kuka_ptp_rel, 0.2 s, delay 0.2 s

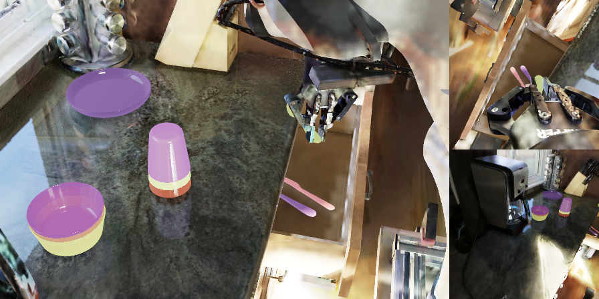R joints 41 34 -94 -144 49 126 -31, 256 -342 255, 0 9 -100, 86 50 5, 20. Camera 188 518 883, 22 -76 -62, -96 -28 0

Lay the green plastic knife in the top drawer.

PTP_REL {A1 -7.20, A2 -2.53, A3 10.83, A4 -1.73, A5 6.14, A6 7.50, A7 -4.64}
GRIP(0.0)
